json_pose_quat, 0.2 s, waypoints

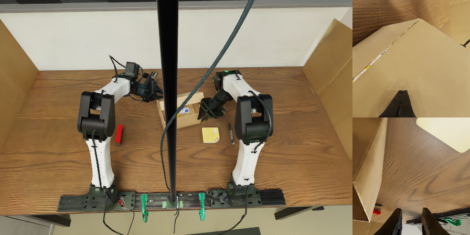R 322 -133 114, -19 50 -85, -85 -52 -12, 19. L 441 31 145, 12 -86 -49, -22 -50 84, 0. Camera -190 -2 907, 55 -2 -83, -2 -100 1
{"right": {"position": [0.322, -0.133, 0.114], "rotation": [0.182, -0.846, 0.456, 0.209], "gripper": 0.019}, "left": {"position": [0.441, 0.031, 0.145], "rotation": [0.495, 0.860, -0.065, 0.106], "gripper": 0.000}}

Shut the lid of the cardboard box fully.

{"right": {"position": [0.321, -0.134, 0.130], "rotation": [0.193, -0.851, 0.451, 0.188], "gripper": 0.020}, "left": {"position": [0.424, 0.029, 0.130], "rotation": [0.460, 0.874, -0.095, 0.123]}}
